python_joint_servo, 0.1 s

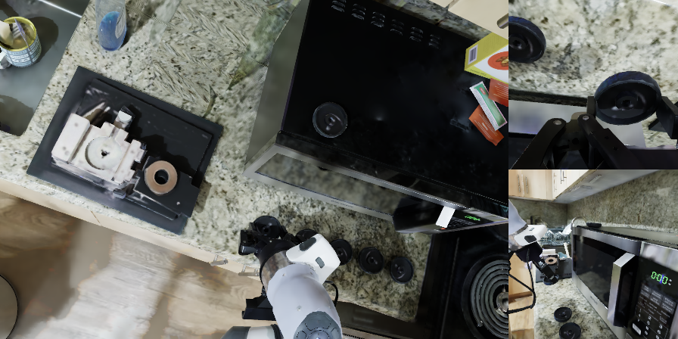R joints -14 -4 7 -155 -8 183 10, 530 -49 95, 51 -7 -86, 12 99 -1, 61. Camera 452 208 1006, 21 -25 -95, -5 -97 24
arm.servo_j([-0.240, -0.065, 0.122, -2.704, -0.145, 3.191, 0.170])
arm.gripper.move(0.061)

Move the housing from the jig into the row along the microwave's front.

arm.servo_j([-0.274, 0.004, 0.104, -2.666, -0.128, 3.192, 0.135])
arm.gripper.move(0.021)
